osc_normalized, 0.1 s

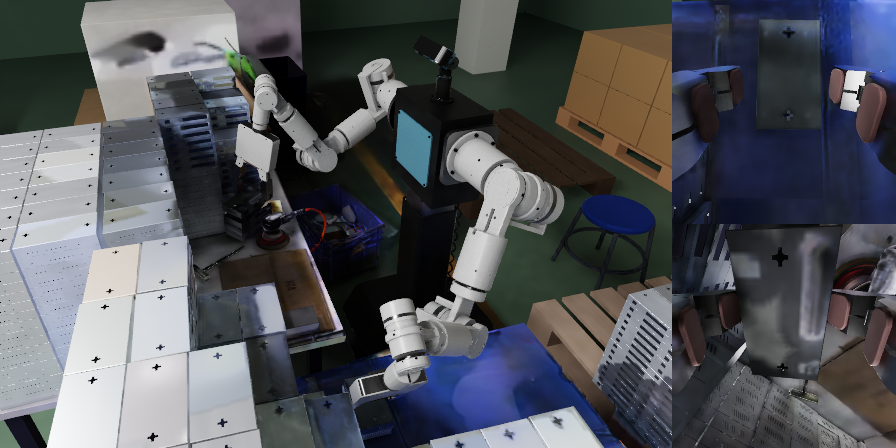R 539 -362 253, 18 -11 -98, -55 81 -19, 84. L 412 489 102, -5 -49 -87, -99 10 0, 101. Camera 779 1245 1228, -28 -78 -56, -94 34 0

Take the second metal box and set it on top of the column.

[0.000, 0.009, 0.007, -0.004, -0.005, -0.003, -0.44, 0.000, 0.000, 0.000, 0.000, 0.000, 0.000, -0.98]
